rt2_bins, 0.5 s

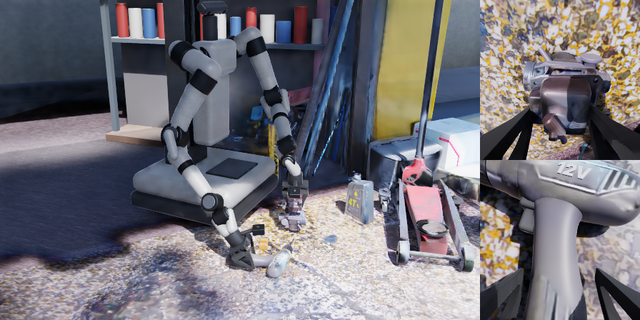R 383 -346 26, 53 21 -82, 37 -93 0, 70. L 418 -21 115, 3 2 -100, -95 -32 -3, 55. Base. Camera 959 -1589 901, -42 84 -34, 89 45 0

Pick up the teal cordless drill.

0 128 128 128 128 128 128 53 129 129 125 128 128 128 119 128 128 128
